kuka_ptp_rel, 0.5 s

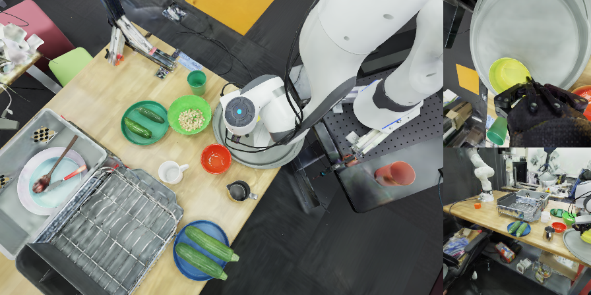R joints 1 31 -11 -135 -21 156 53, 445 -108 42, -18 -20 -96, 65 71 -27, 4. Camera 615 165 854, -9 -27 -96, -94 33 0

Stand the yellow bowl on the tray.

PTP_REL {A1 -0.27, A2 0.11, A3 0.36, A4 0.33, A5 0.33, A6 -0.54, A7 0.02}
GRIP(30.1)
